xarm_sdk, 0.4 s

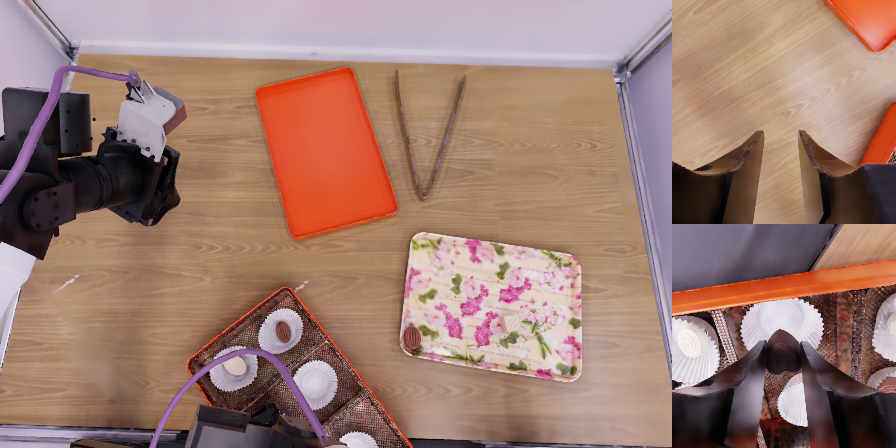R 53 98 68, -22 37 -90, 84 54 1, 28. L 381 244 197, 50 -28 -82, -49 -87 -1, 29. Camera 171 3 752, 29 1 -96, 3 -100 0
right.set_servo_cartesian([52.7, 98.2, 67.9, 179.2, -25.6, 123.1])
right.set_gripper_position(280)
left.set_servo_cartesian([381.2, 244.4, 196.8, -179.6, -34.9, -29.4])
left.set_gripper_position(285)

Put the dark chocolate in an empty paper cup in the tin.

right.set_servo_cartesian([50.8, 103.3, 43.3, 179.8, -24.6, 122.0])
right.set_gripper_position(233)
left.set_servo_cartesian([381.2, 244.4, 196.9, -179.6, -34.9, -29.4])
left.set_gripper_position(275)
